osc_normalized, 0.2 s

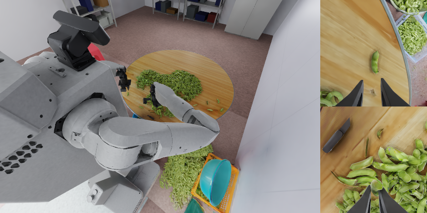R 461 -19 67, 0 0 -100, 74 67 0, 11. L 471 314 70, 0 1 -100, -57 82 1, 23. Camera -49 -379 906, 50 32 -80, 54 -84 0

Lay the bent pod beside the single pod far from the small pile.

[0.039, -0.141, -0.003, 0.000, 0.000, 0.000, 0.77, -0.004, -0.130, 0.002, 0.008, 0.003, 0.029, 0.48]
